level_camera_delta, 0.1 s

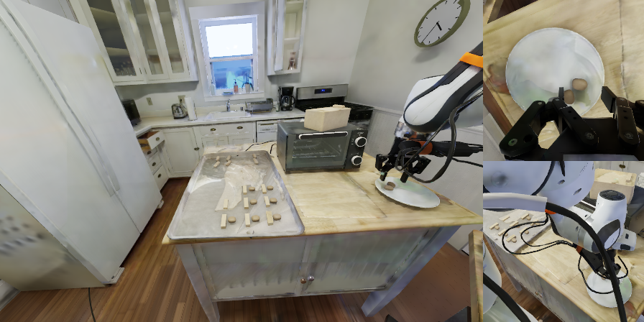R 559 367 474, 1 100 -2, -95 1 31, 59. Camera 428, -3 47 88, 100 7 0

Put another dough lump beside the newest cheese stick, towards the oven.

R511496517502501501501
